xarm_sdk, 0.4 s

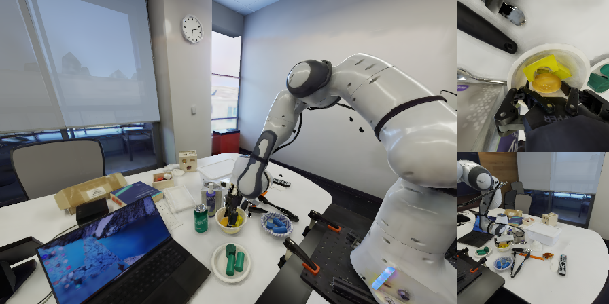R 515 66 27, 6 23 -97, -81 58 8, 81. Camera 87 492 612, 67 -65 -34, -69 -73 3
arm.set_servo_cartesian([514.6, 66.3, 27.1, 175.1, 12.9, -126.4])
arm.set_gripper_position(780)

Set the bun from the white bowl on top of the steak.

arm.set_servo_cartesian([516.1, 66.5, 25.9, 175.2, 13.4, -126.4])
arm.set_gripper_position(390)
